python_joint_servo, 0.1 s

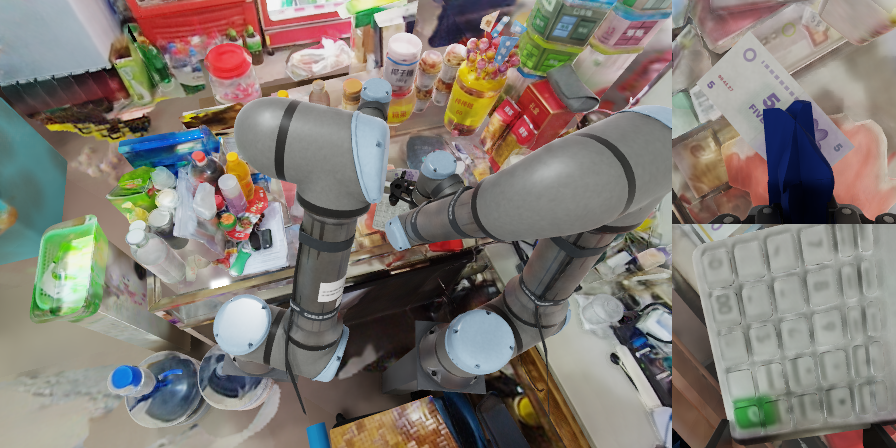R joints -60 -105 -141 -24 90 -41, 385 -168 4, 0 0 -100, 94 -34 0, 87. L joints -101 -120 -103 -48 90 -93, 561 -12 50, -1 0 -100, 99 -15 -1, 27. Camera -147 47 994, 46 2 -89, 7 -100 1
right.servo_j([-1.051, -1.827, -2.467, -0.419, 1.569, -0.711])
right.gripper.move(0.087)
left.servo_j([-1.768, -2.095, -1.795, -0.830, 1.569, -1.621])
left.gripper.move(0.027)

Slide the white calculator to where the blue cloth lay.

right.servo_j([-1.062, -1.837, -2.450, -0.426, 1.569, -0.767])
left.gripper.move(0.000)
